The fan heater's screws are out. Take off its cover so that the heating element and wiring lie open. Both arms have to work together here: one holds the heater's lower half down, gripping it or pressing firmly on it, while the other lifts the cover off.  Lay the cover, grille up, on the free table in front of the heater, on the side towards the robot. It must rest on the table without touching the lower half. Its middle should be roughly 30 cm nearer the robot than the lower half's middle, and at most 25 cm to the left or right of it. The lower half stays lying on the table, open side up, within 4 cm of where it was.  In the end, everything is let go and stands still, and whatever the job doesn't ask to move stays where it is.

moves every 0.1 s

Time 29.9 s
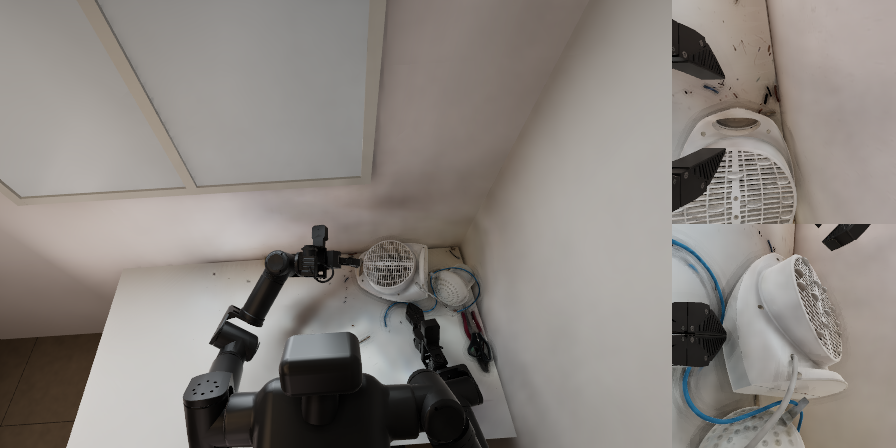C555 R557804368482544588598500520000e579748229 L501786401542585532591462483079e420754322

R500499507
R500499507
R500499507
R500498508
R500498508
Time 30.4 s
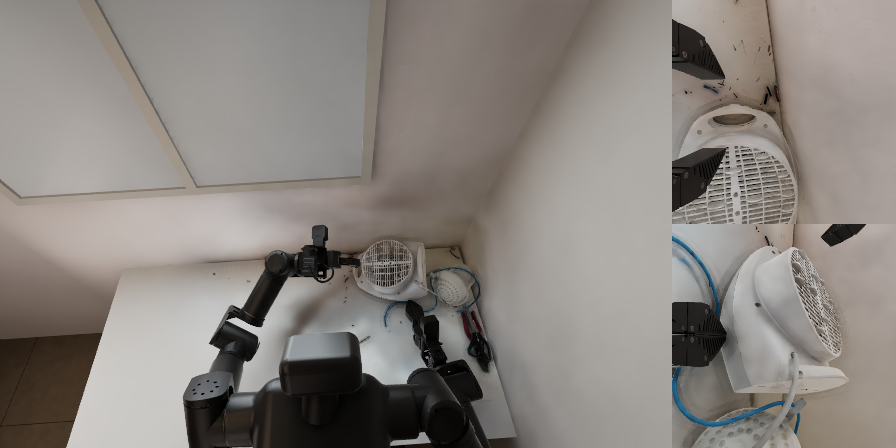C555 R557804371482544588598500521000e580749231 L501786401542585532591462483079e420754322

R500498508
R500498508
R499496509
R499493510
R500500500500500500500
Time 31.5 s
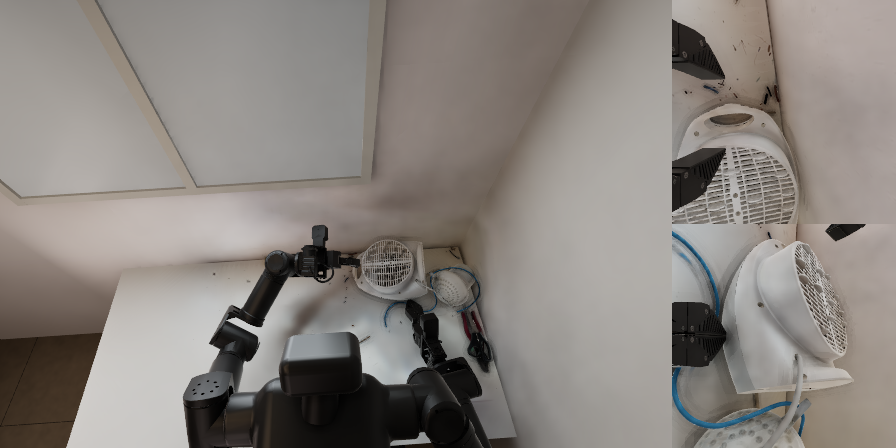C555 R557806372482546587598500520000e580751233 L501786401542585532591462483079e420754322

R500496504
R500496504
R500496504
R500496504
R500496503
R500495503
R500495503
R500496503
R500496503
R500496503 L504511500500497500460
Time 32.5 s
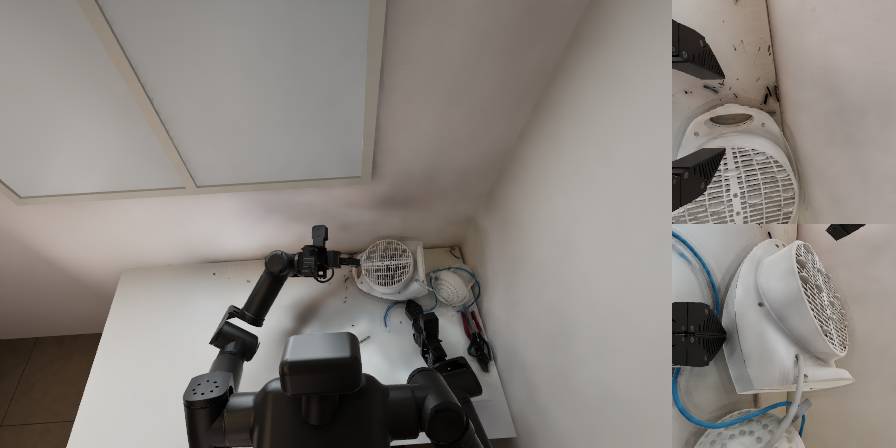C555 R557806372482546587598500520000e581751233 L501786401542585532591462483079e420754322

R500496503 L507521501500494500460
R500496503 L510528498500494500460
R500496503 L509526498500495500471e495505495
R500496503 L507517498500497500483e490498501
R500496503 L503514500500498502491
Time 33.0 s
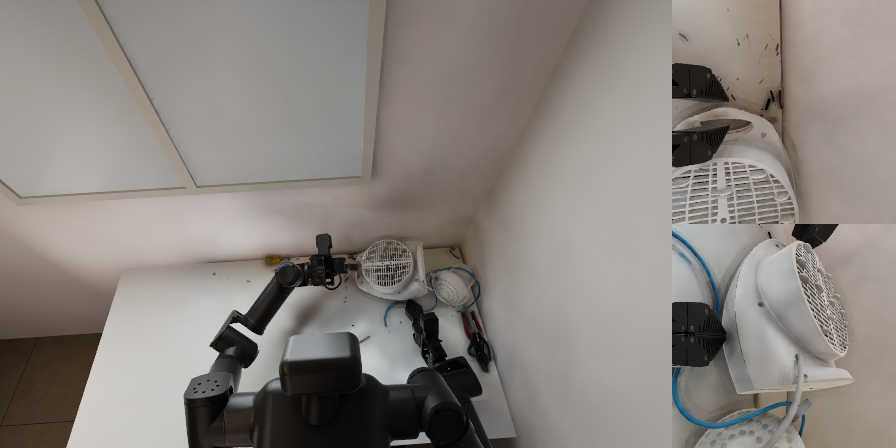C555 R557806372482546587598500520000e581751233 L504796402539584537592462492026e419757319

R500496503 L506511502
R500496503 L504510501
R500496503 L502508502e494494505
R500496503 L502508503e492492507
R500496503 L501509504
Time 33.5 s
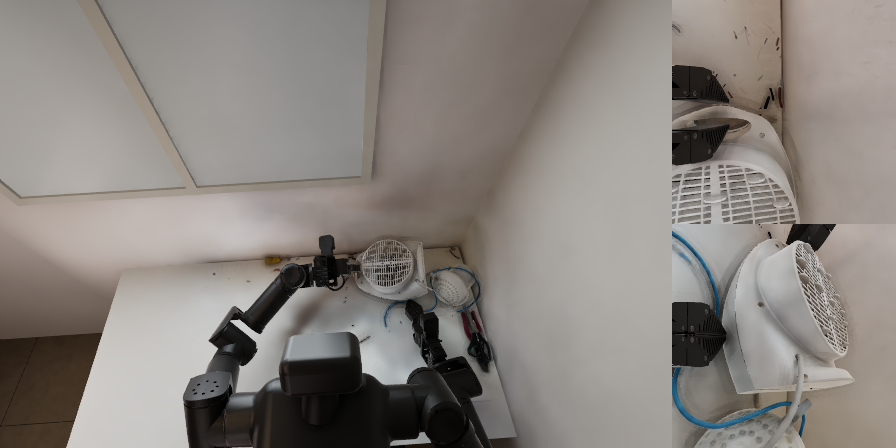C555 R557806372482546587598500520000e581751233 L506800403538584537592462492025e419755321

R500496503 L502508502
R500496503 L502507503
R500496503 L503507503
R500496503 L502506502e495493506
R500496503 L501504501500500500475e494494505
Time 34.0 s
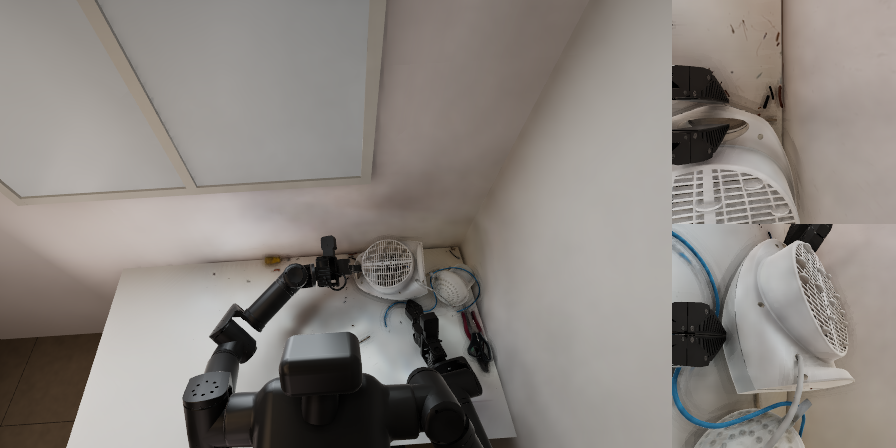C555 R557806372482546587598500520000e581751233 L507803404538585537592461493021e419754322

R500496503 L499502501501500501475
R500496503 L500501500500500501483
R500496503 L501499500500500500486
R500496503 L501499500500500500486
R500496503 L501499500500500500486
R500496503
R500496503
R500496503
R500496503
R500496503
R500496503
R500496503
R500496503
R500496503 L499498500
R500496503 L498497499
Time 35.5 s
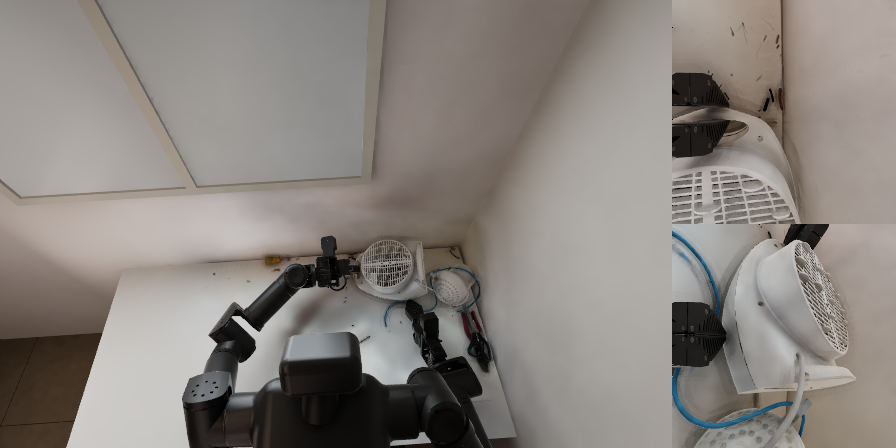C555 R557806372482546587598500520000e581751233 L507803404537585537593463493015e418753323

R500496503 L498495499
R500496503 L498495499500500501490
R500496503 L499495500e493493505
R500496503 L499494500e492492506
R500496503 L499494500501500501490
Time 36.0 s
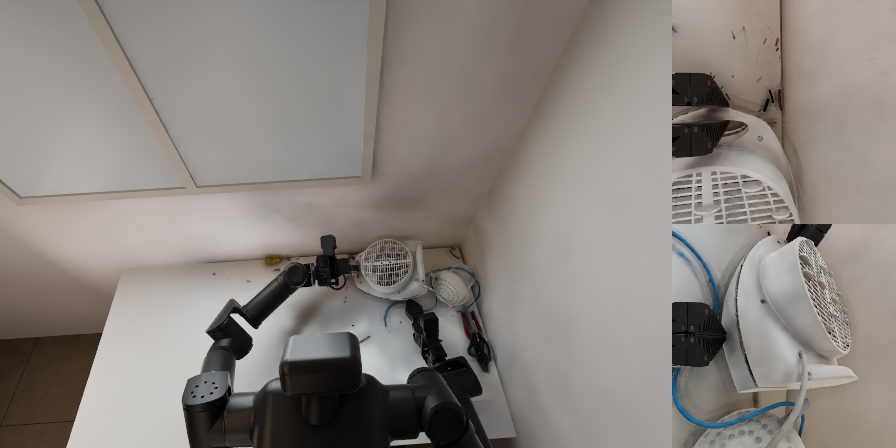C555 R557806372482546587598500520000e581751233 L506801403536585537593464493015e416751324

R500496502 L499495500
R500496502 L497497500
R500496503 L498496500500500501490
R500497503 L497497501e495494504
R500497502 L498498502e495494504
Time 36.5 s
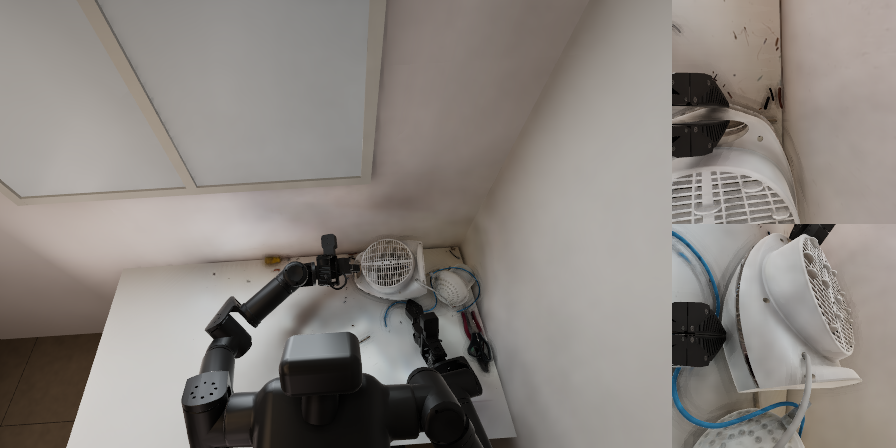C555 R557806372482546587598500520000e581751233 L506800403535586537593465493015e416750325

R500496502 L497500502
R500496502
R500496502
R500496502
R500496502
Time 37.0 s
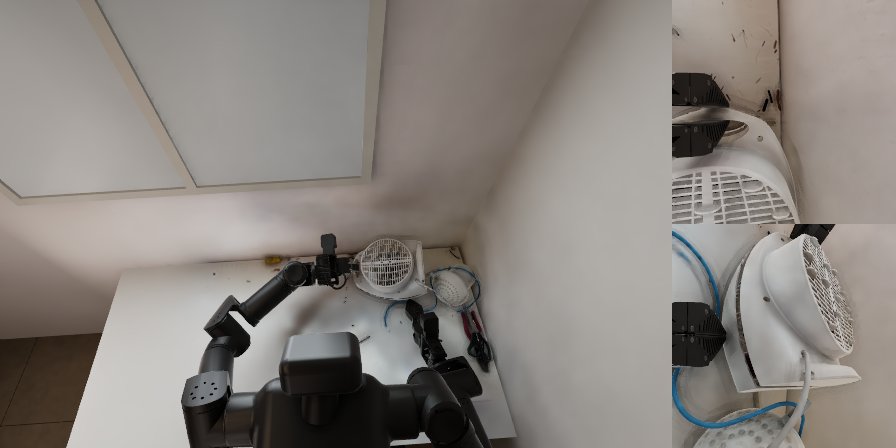C555 R557806372482546587598500520000e581751233 L506800403535586537593465493015e415750325

R500496502
R500496502
R500496503 L499497499
R500496503 L499494498500500498490
R500496504 L498491497
R500495504 L497491497500500498490
R500495504 L496487496
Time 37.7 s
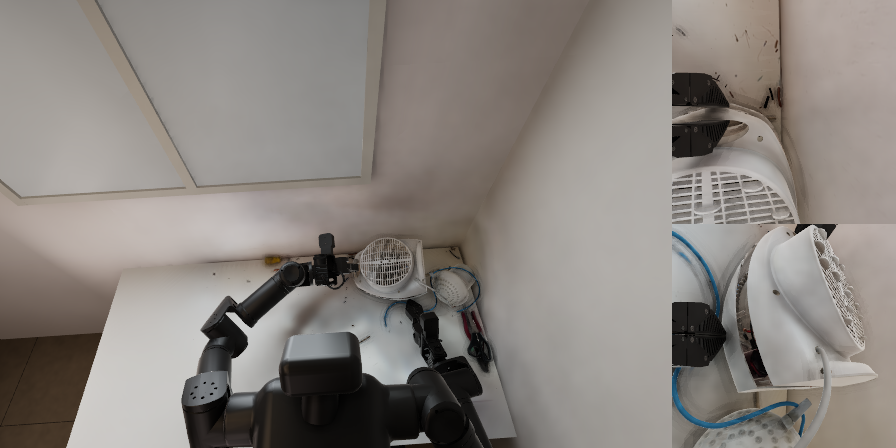C555 R557806372482547587598501520000e581751233 L505796402537585537592463492015e413750325

R500495504 L494484496e488495501
R500495504 L493479495e488494502
R500495504 L493478496
R500495504 L495482497
R500495504 L496485499
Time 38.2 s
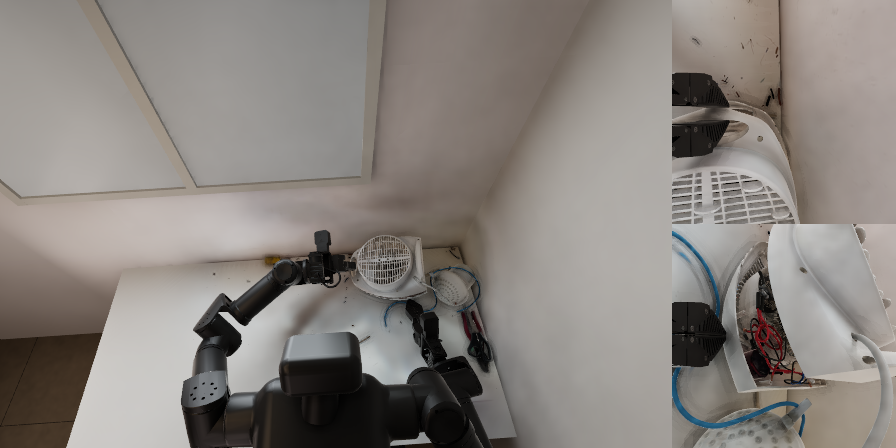C555 R557806372482547587598501520000e581751233 L503788399538585537592462492015e409748325

R500495504 L495487499
R500495504 L496488499
R500495504 L496491500
R499495504 L497492500e493493503
R499495504 L496492500e492492503
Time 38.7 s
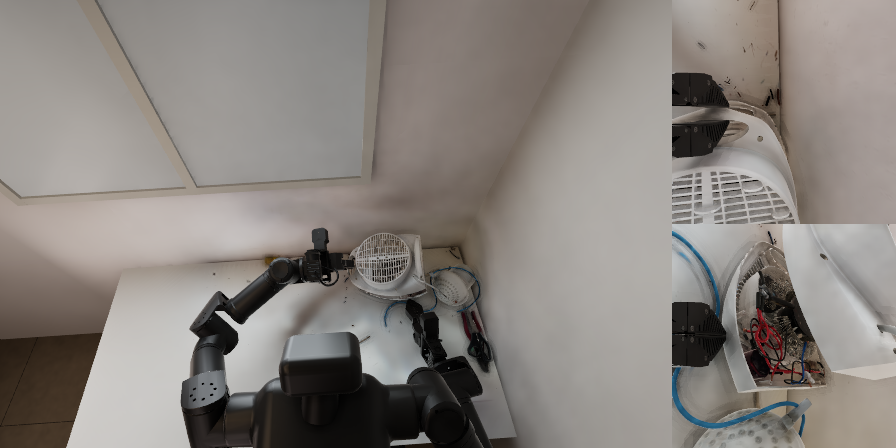C555 R557806372482547587598501520000e581751233 L501783398538585537592462493015e407746326

R500495504 L497492500
R500495504 L498493499
R499495504 L498496500
R499495504 L498498501
R500495504 L498499502
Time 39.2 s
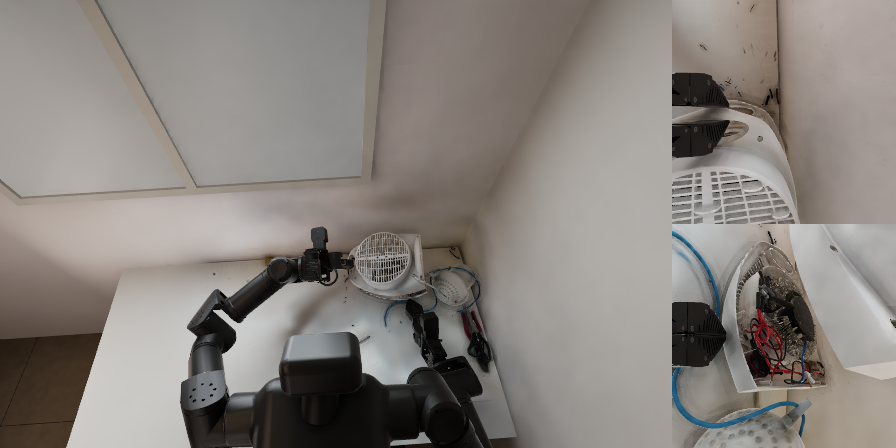C555 R557806372482547587598501520000e581751233 L501781398538585537592462492015e405745326

R500495504 L499499501
R499495504
R499495504
R499495504
R500495504
R500495504
R499495504
R500493497 L486498499
R500491491 L472496497
R500493487 L462497497
R501498485500500500500 L464498495
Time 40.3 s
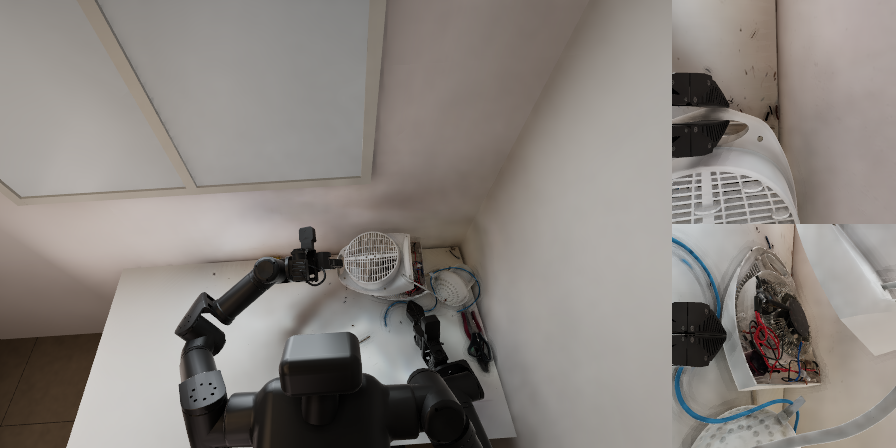C555 R557803369482545587598500520000e581748230 L489779397537585537593463493015e397744323

R502498486501500501500 L465498495
R502498490 L465499494
R503500493501501500500 L464501494
R502498495 L464502493500501499490
R501500496 L476501495
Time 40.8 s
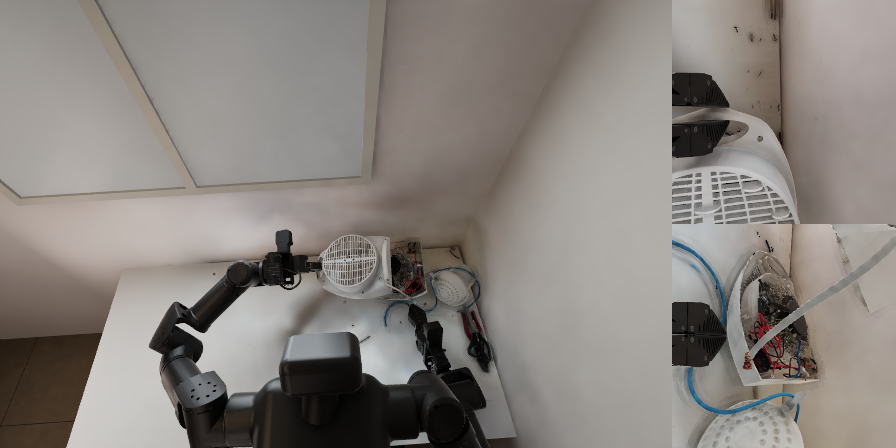C555 R558802366482543588598500520000e579745226 L472779394538585537592462492015e383742315

R502498497501500500500 L476502494500501500490
R504496498502501501500 L472503489
R505498497 L467504491500501501490
R506491498503502501500 L472505484500502500490
R508482500505503500500 L475506476500503500490
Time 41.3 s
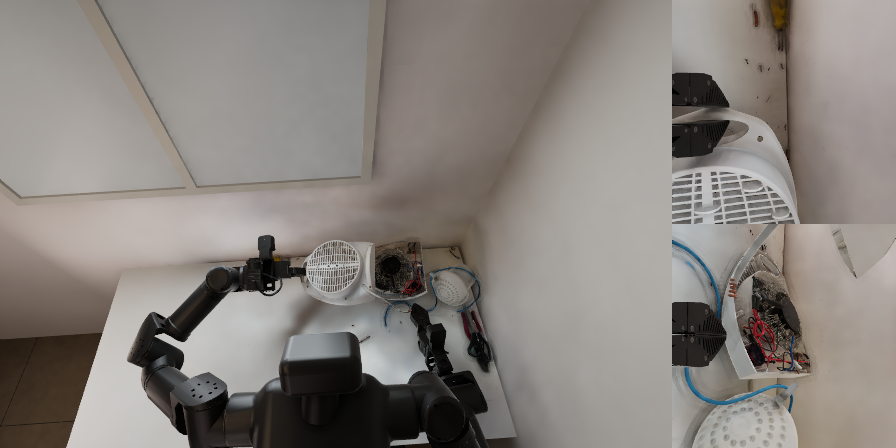C555 R560799365483540590598501518000e578745224 L459780390539584537592462490015e374739308

R507483499504503500500e501493495 L479507478
R507476502504504501500e503492496 L487508475499503501490
R506469504505505501500 L490509470499504501490
R506467505505505500500 L491510469499503501490
R505469508504505500500 L496509469499503501490
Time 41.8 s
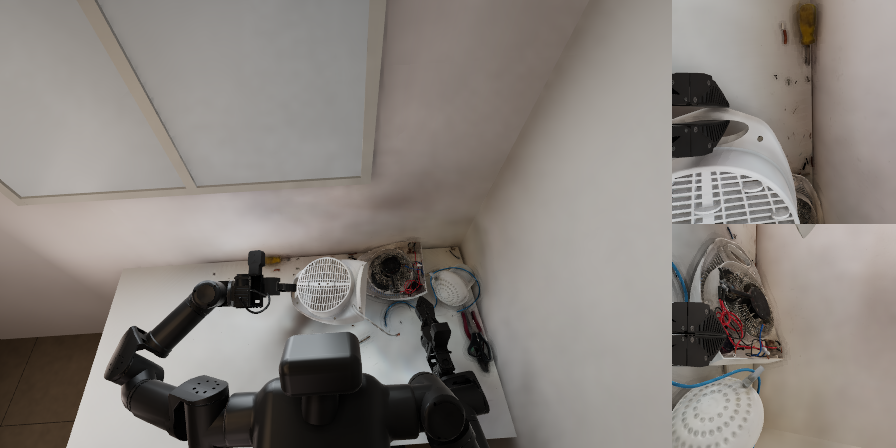C555 R563784367491531595600500510000e578742222 L452784376539585534592464486015e365735296

R504468513504504500500 L503509468
R503465516505504501500e507504508 L506510467500503501490
R502476511504503500500e508502507 L504507477
R500478515503502500516 L505507478499502501490e498504490
R501476521503504500516 L507507474499502501490e498504488
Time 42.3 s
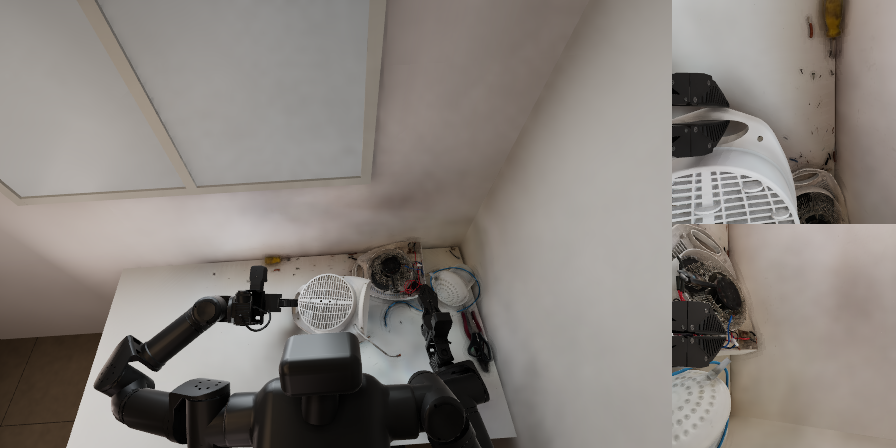C555 R565772374497526596600500503006e580745226 L454787363539586533592466482015e361734289

R501467526504504500514 L510510467499503501490
R500477518503502500506 L506507477
R500477520502502499518 L510506478499502501490
R501479525500503500517 L514507476
R499470531502503500513 L520508469499503501490
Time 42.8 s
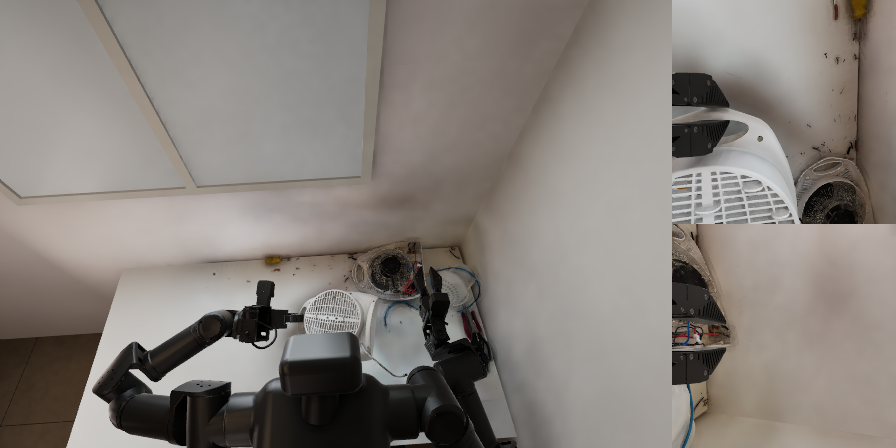C555 R565763384502525597600501498027e582752237 L458789353538587532592467480015e361736286

R500478522502502500505 L514506478
R499479523502501500518 L518505480499502501490
R500481527501501500517 L523506479
R500476532501501499513 L531506472498503500490
R499481527501501500515 L532505475498503500490
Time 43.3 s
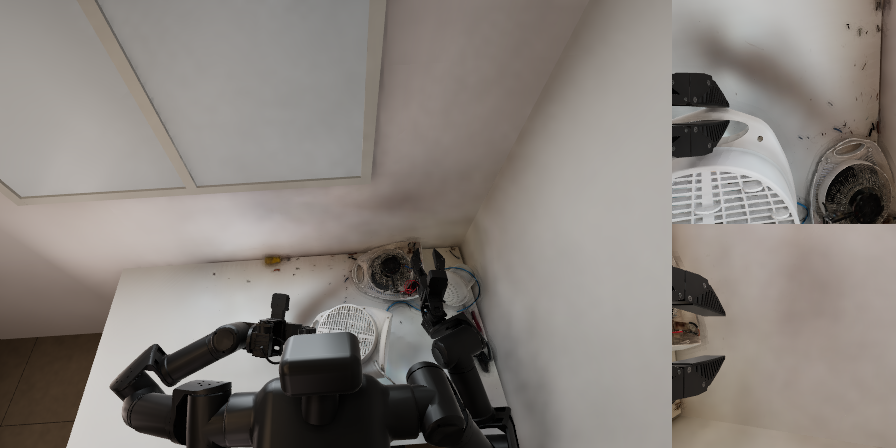C555 R566752398506524597600500494048e585760256 L470792341537588530592469477015e367745287

R499483523501500500512 L533504479499503501490
R499488519500499500509 L535503479
R500491512 L522502486
R500497504 L523502489
L528503490500501501490
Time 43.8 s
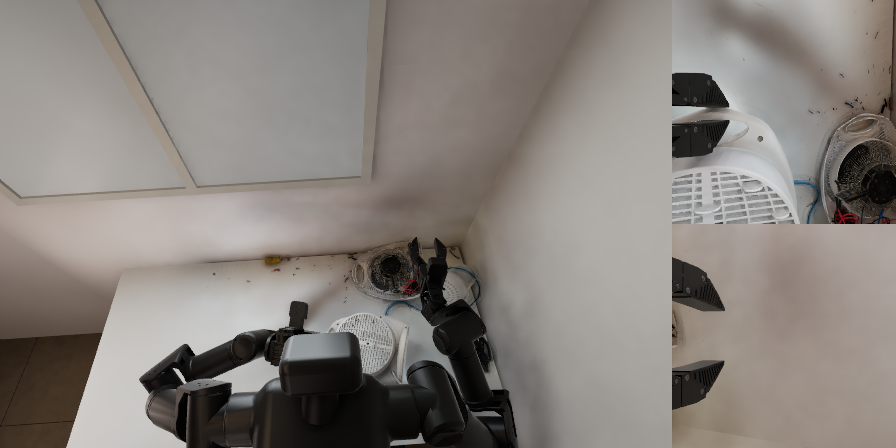C555 R565748404505523597600500495059e586761266 L482792336536588530592470476015e377755290

L537503485e531518516
L523503490e516506514
L523503493
L530504495
L538503493499501501490
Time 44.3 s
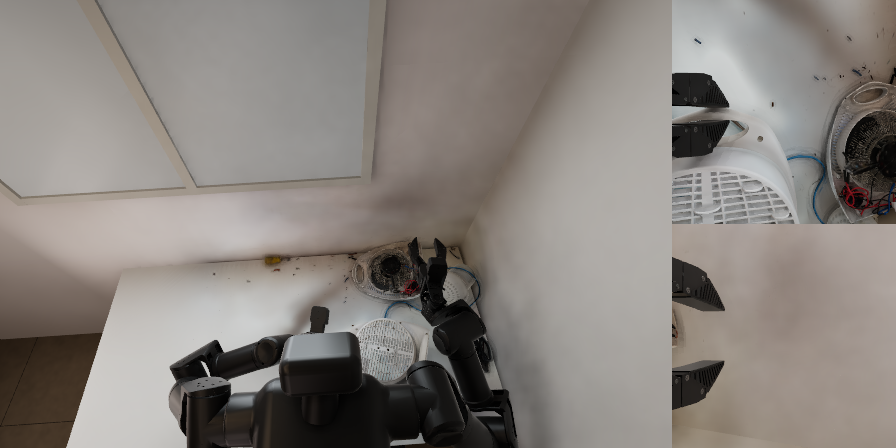C555 R565748404505523597600500495059e586761266 L497793332537588529592470475015e390762297

L523503495e521503517
L524503497e519499519
L530504498
L535504495500501501490
L533508497500501503490e530486535
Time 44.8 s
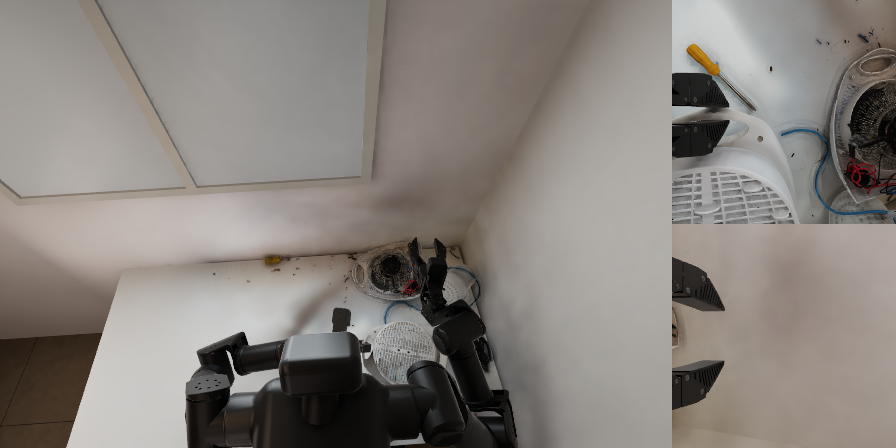C555 R565748404505523597600500495059e586761266 L512794330536589528592470475015e405765305

L533512499500501505490e533480540
L520509500501502504490
L509511500501501506490
L506516501499500509490
L504515501500501510490
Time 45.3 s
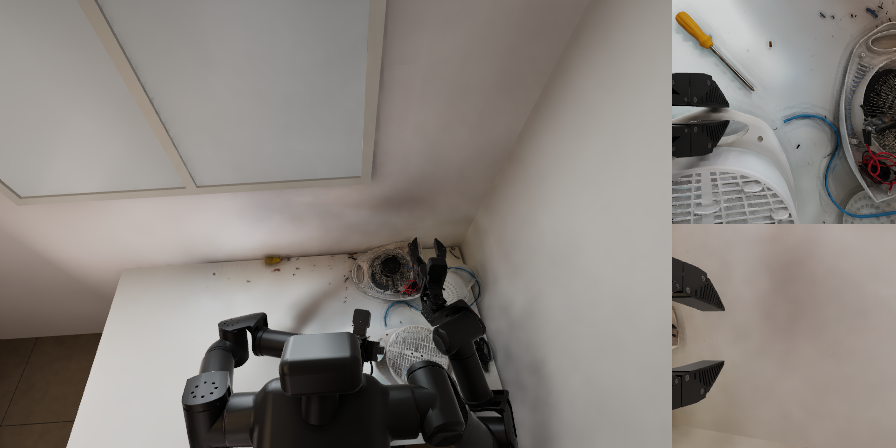C555 R565748404505523597600500495059e586761266 L523799329526593526595480475015e417755321

L498512503501501510490
L496509503501501508490
L497507503501501506490
L498506502500500504490
L499506502
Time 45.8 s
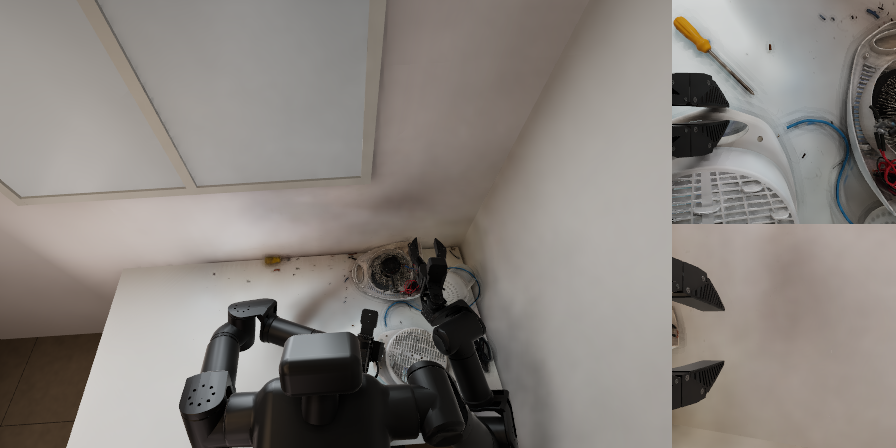C555 R565748404505523597600500495059e586761266 L522803330517595525596490474015e423746329

L499504502e503488508
L499503500e503489507
L500500501501501501514
L500501499500501501511
L500501501500500500509
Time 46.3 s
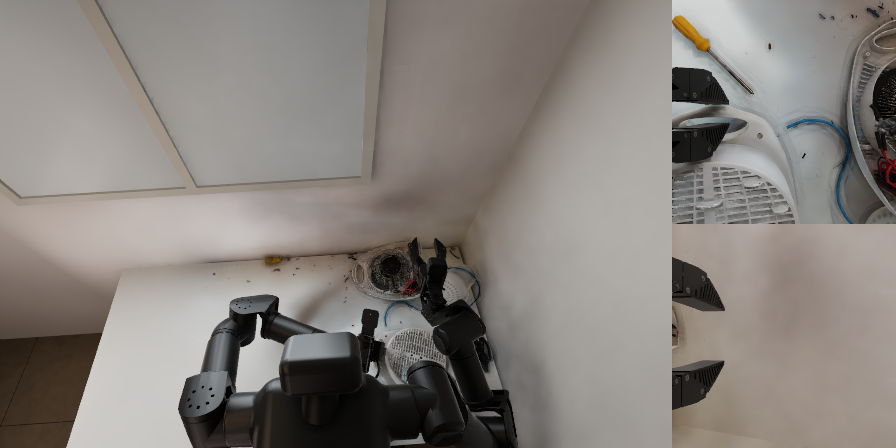C555 R565748404505523597600500495059e586761266 L522803330517595525596490474023e424743331

L498503501
L498502500
L499502499
hold
L499494498
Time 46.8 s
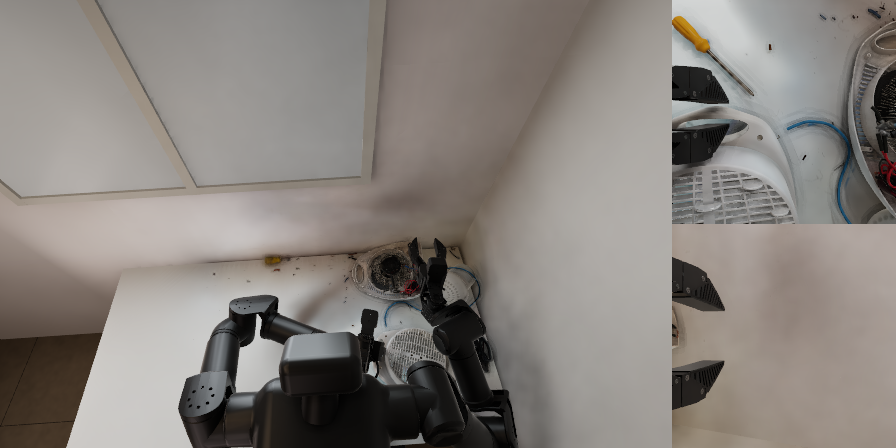C555 R565748404505523597600500495059e586761266 L522804330516595525596490474024e424743331

L499486496
L499481495
L500480495e506473515
L496478495501501500511e504468516
L493475496502501500511
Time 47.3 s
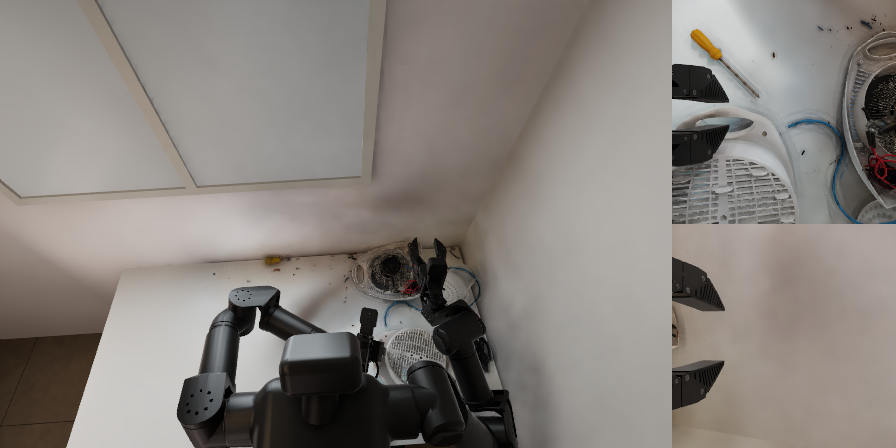C555 R565748404505523597600500495059e586761266 L520795328516595525596491474029e425734336

L491476496501501500526
L490479496500501500521e496473510
L492481498501500500515e497472509
L495488500501500500506
L496491498500501500519
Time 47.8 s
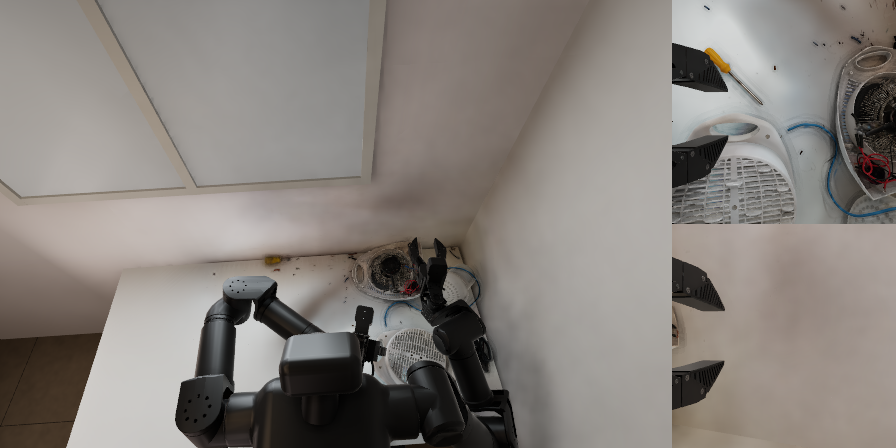C555 R565748404505523597600500495059e586761266 L517786326516595525596491474053e424723340

L496491498500501500518e500478505
L496490498500500500514e502472507
L496491500501500500505
L497493499
L497493498e502478503
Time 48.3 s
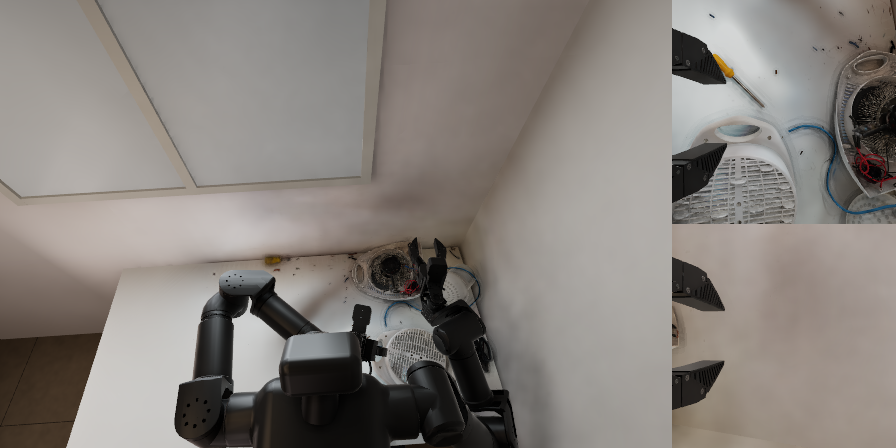C555 R565748404505523597600500495059e586761266 L515783326516595525596491474069e424716341

L496492499e503472504
L497493501
L499498500
L500500499e502493501
Le502493501
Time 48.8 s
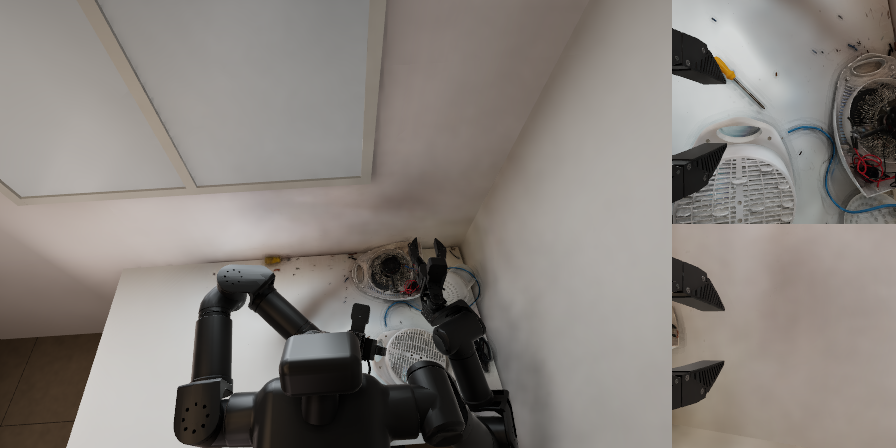C555 R565748404505523597600500495059e586761266 L514781326516595525596491474069e424709342

hold
hold
hold
hold
hold
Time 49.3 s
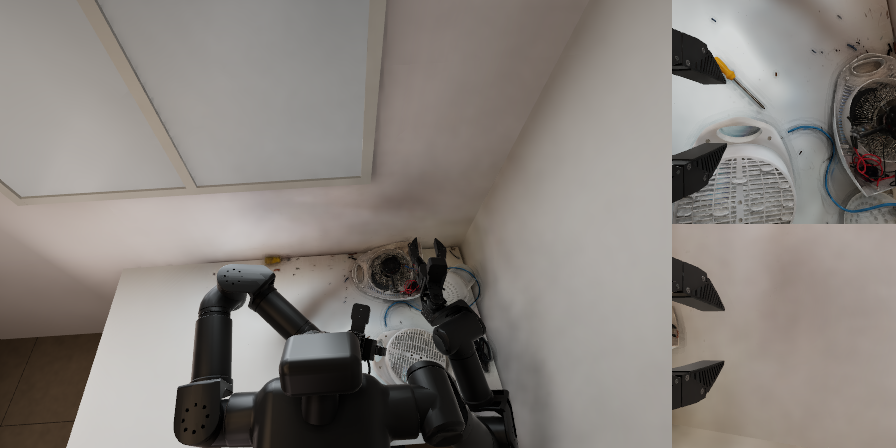C555 R565748404505523597600500495059e586761266 L514781325516595525596491474069e424708342

hold
hold
hold
hold
hold
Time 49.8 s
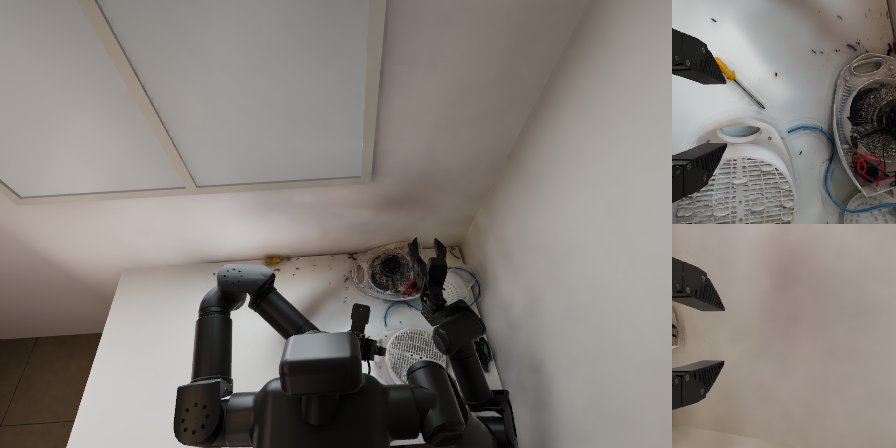C555 R565748404505523597600500495059e586761266 L514781325516595525596491474069e424708342

hold
hold
hold
hold
hold
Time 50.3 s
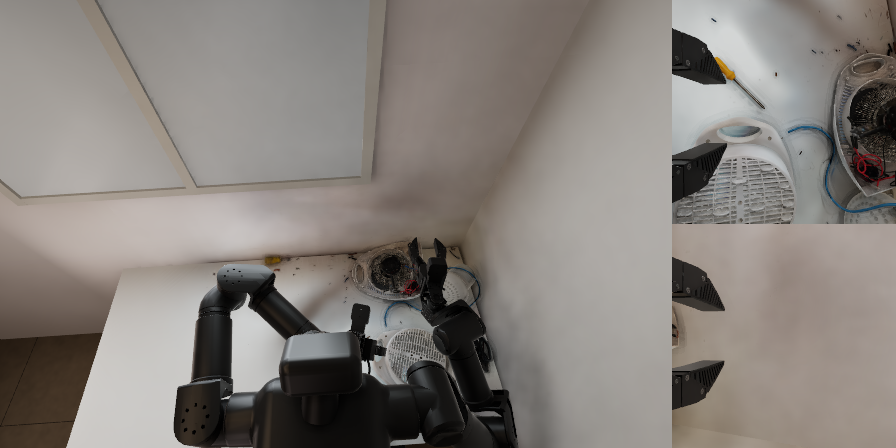C555 R565748404505523597600500495059e586761266 L514781325516595525596491474069e424708342

done
